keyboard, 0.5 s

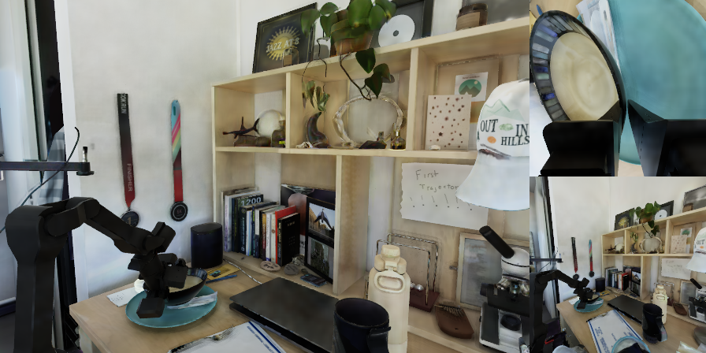R -287 448 809, 9 86 50, 1 50 -87, 5. Camera 507, 0 11 99, 100 0 0

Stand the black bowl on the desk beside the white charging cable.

> r11 s1 x5
